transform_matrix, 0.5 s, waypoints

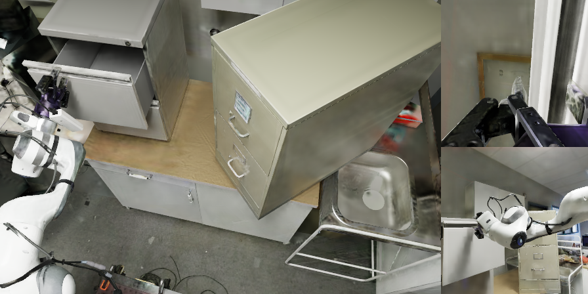R 659 290 645, 97 10 24, 24 1 -97, 50. Camera 96 -424 1420, 49 14 -86, 28 -96 0
matrix: 0.096 0.243 0.965 0.659 -0.995 0.015 0.096 0.290 0.009 -0.970 0.243 0.645; gripper: 0.050

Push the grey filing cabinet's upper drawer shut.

matrix: 0.094 0.235 0.967 0.656 -0.996 0.017 0.093 0.288 0.006 -0.972 0.236 0.642
